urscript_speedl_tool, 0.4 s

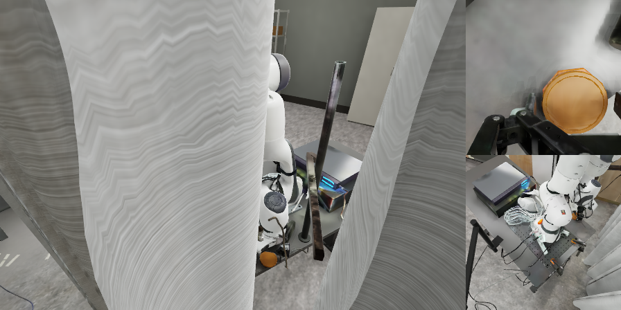R 139 807 558, 3 99 15, 98 -1 -17, 82. Camera 805, 0 52 86, 100 0 0

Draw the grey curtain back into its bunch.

speedl(in_tool([-0.005, -0.011, -0.061, 0.00, 0.00, 0.00]), a=5)
rq_move(16)
